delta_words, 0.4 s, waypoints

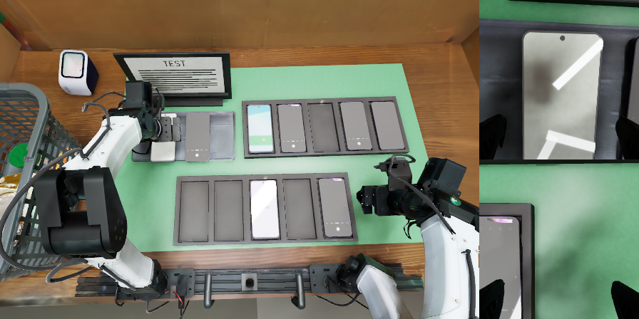R 359 697 145, -1 94 33, 100 0 3, 89. L -234 739 343, -2 94 33, 100 1 4, 93. Camera 791, 0 94 33, 100 0 0

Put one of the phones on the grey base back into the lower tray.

R right 0 tipaway 0 open 1 L right 1 down 22 near 1 cw 1 open 1
